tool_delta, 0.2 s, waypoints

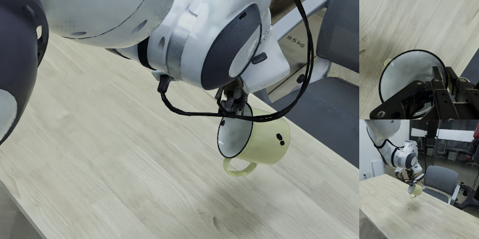R 97 612 624, 11 96 24, 32 -26 91, 11. Camera 770, 0 72 70, 100 0 0

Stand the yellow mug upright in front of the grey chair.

R488513494500515524490
